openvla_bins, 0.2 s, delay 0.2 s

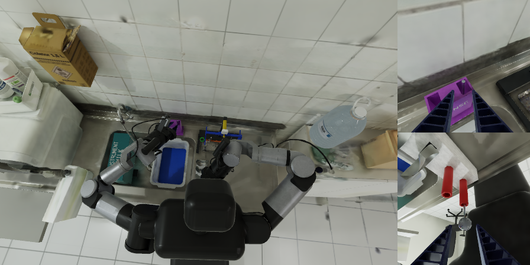R 26 285 995, -40 69 61, 73 64 -24, 38. L -135 -48 1119, 45 -51 73, 85 49 -18, 29. Camera 1326, 1 -37 -93

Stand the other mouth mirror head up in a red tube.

128 128 128 128 128 128 94 130 126 131 128 128 128 60
